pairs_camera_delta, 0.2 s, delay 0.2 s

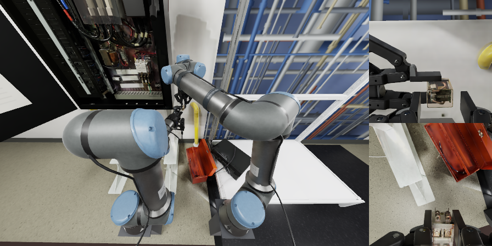R -7 -126 775, 1 77 64, 94 22 -28, 22. L -25 -96 752, 40 -59 70, 0 77 64, 42. Camera 1362, 0 -76 -64

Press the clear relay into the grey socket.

R: position x=+0 y=+0 z=+0 rotation rx=+0.1 ry=+0.1 rz=+0.1 grip=-12 | L: position x=+3 y=-4 z=+5 rotation rx=+0.0 ry=+0.1 rz=+0.1 grip=+1
